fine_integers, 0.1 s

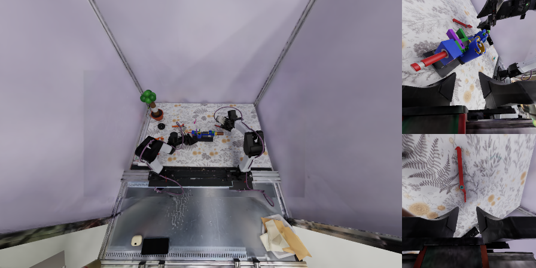R 425 -250 71, 47 17 -86, 84 -38 39, 50. L 281 55 75, 48 -84 -23, -52 -49 70, 60. Camera -175 -4 972, 50 0 -87, 1 -100 0
42493,-25004,7107,23861,16614,7567,4972,28123,5461,7548,18877,-2394,9021,6031

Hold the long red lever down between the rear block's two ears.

43013,-24833,6211,23953,16633,7570,3100,28097,5448,7548,18870,-2410,9012,6009
